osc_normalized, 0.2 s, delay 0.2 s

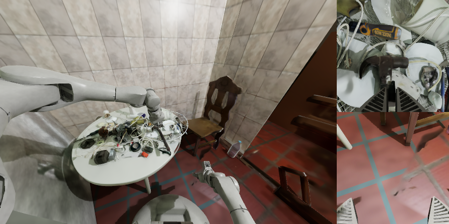R 422 -244 -202, 49 -2 -87, -1 -100 2, 119. L 619 98 155, 42 -5 -90, 43 -87 25, 12. Base. Camera 47 24 650, 84 0 -54, 1 -100 1

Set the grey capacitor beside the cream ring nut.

[0.000, 0.000, 0.000, 0.000, 0.000, 0.000, -0.99, -0.009, 0.291, 0.001, 0.033, 0.004, 0.097, 0.89, 0.000, 0.000, 0.000]
